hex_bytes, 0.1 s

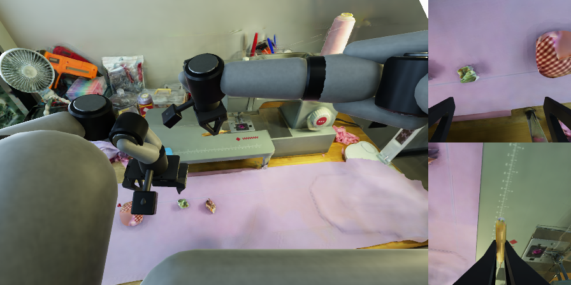R 2 378 410, 19 98 5, -28 0 96, 7. L -130 451 278, -3 100 -1, -100 -3 1, 89. Base. Camera 545, 0 72 70, 100 0 0

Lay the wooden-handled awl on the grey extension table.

8268548707F67F87FAFFF800800800800800800026800800800
